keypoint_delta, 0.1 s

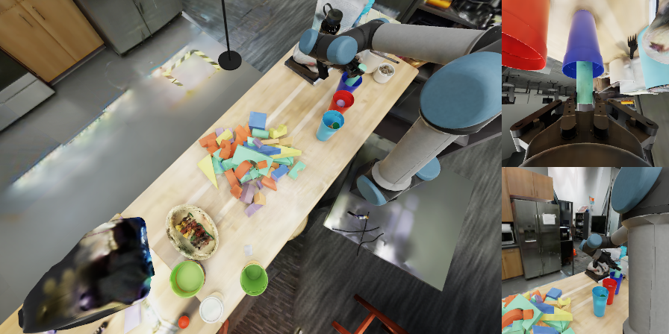R 442 715 645, 86 51 6, -7 0 100, 28. Camera 917, 0 95 30, 100 0 0

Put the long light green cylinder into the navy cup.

R501527498497500528501501472
